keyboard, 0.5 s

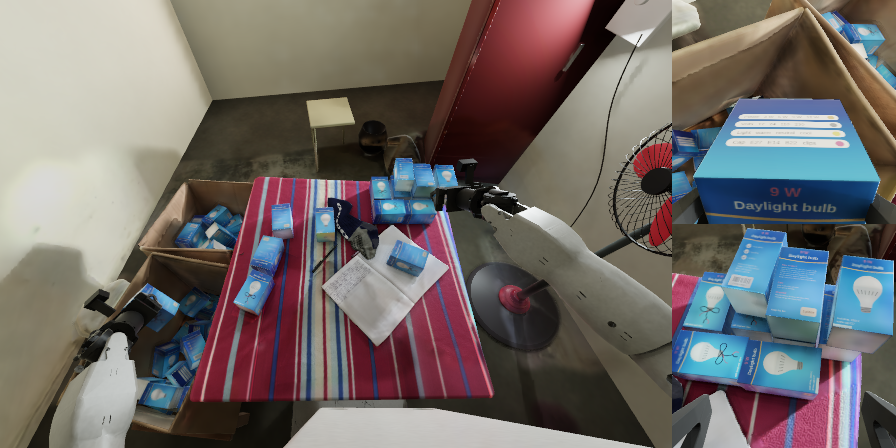R 338 605 504, -15 65 74, 99 4 17, 88. L -541 731 198, -34 71 61, 68 -26 68, 66. Base. Head 0 57. Camera 830, 0 84 55, 100 0 0

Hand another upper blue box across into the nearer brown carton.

R> d42 f5 w20 k3 e7 l1 L> a3 f62 s1 k4 q2 l2 x3
